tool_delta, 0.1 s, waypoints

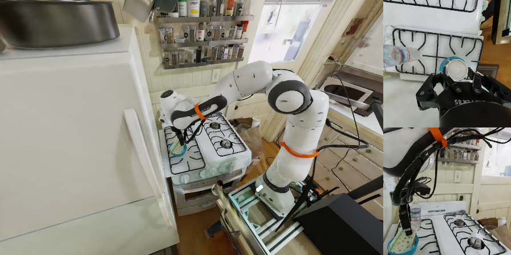R -64 645 593, 15 99 5, 34 -1 -94, 67. Camera 799, 1 67 74, 100 -1 0

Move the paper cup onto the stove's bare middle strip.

R491497507501500497501
